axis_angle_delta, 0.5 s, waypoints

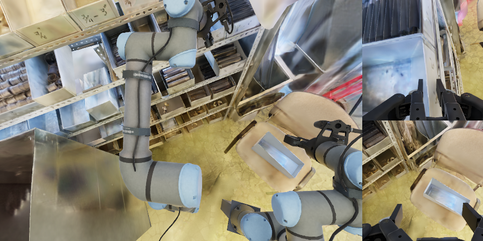R 377 -289 1094, 49 1 -87, 1 -100 0, 88. L 680 143 1252, 56 -19 -80, -76 -51 -41, 22. Camera 112 54 1760, 33 19 -93, 27 -96 -10

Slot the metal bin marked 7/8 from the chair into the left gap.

right gripper: 8.8
left position: -6.3 -0.3 5.5; rotation: 0.60 -0.80 -0.01 3.2; gripper: 3.0
